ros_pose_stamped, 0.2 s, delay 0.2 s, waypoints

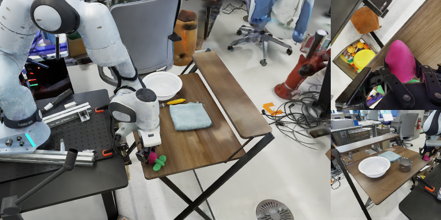R 447 -162 18, 0 1 -100, 71 70 0, 46. Camera 326 -897 984, 18 71 -68, 97 -25 0
pose: {position: {x: 0.4473, y: -0.1623, z: 0.0179}, orientation: {x: -0.386, y: -0.923, z: -0.002, w: 0.002}}
gripper: {position: 0.0458}

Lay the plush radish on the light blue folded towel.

pose: {position: {x: 0.4556, y: -0.1541, z: 0.0779}, orientation: {x: -0.382, y: -0.924, z: -0.002, w: 0.001}}
gripper: {position: 0.0055}
